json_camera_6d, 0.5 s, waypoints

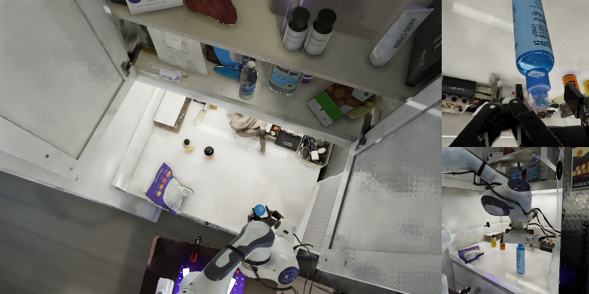R 156 252 1228, -13 -39 91, -99 16 -7, 49. Camera 1433, 0 -30 -95
{"arm": {"position": [0.156, 0.252, 1.228], "rotation": [0.116, 0.909, 0.400, -0.985, 0.157, -0.070], "gripper": 0.049}}

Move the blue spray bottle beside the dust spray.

{"arm": {"position": [0.158, 0.251, 1.242], "rotation": [0.119, 0.914, 0.388, -0.988, 0.149, -0.049], "gripper": 0.050}}
